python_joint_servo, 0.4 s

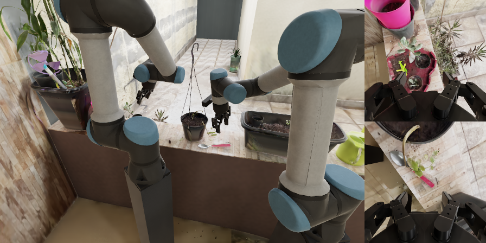R joints -165 -75 113 -127 -100 -30, 358 60 136, 8 -16 -98, 91 -40 14, 69. L joints -239 -86 132 -139 -65 -83, 423 533 191, 7 41 -91, 99 -15 0, 75. Camera -499 12 712, 80 25 -55, 29 -96 0
right.servo_j([-2.884, -1.302, 1.980, -2.219, -1.747, -0.516])
right.gripper.move(0.069)
left.servo_j([-4.163, -1.502, 2.306, -2.425, -1.140, -1.454])
left.gripper.move(0.075)

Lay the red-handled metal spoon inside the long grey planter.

right.servo_j([-2.943, -1.290, 2.072, -2.396, -1.644, -0.906])
right.gripper.move(0.028)
